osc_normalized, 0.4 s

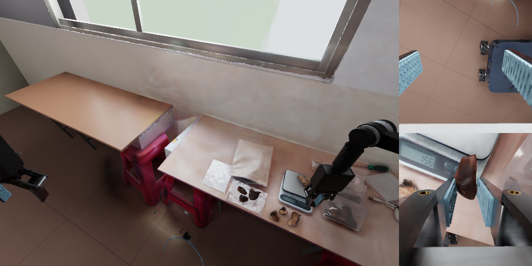R 485 -447 65, 0 -1 -100, -9 -100 1, 24. L 363 445 315, -3 1 -100, 1 -100 -1, 84. Base. Camera 107 4 764, 75 -1 -66, -1 -100 0

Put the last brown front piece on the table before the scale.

[-0.484, 0.224, -0.065, 0.014, 0.003, 0.179, 0.42, 0.000, 0.000, 0.000, 0.000, 0.000, 0.000, -1.00, 0.000, 0.000, 0.000]
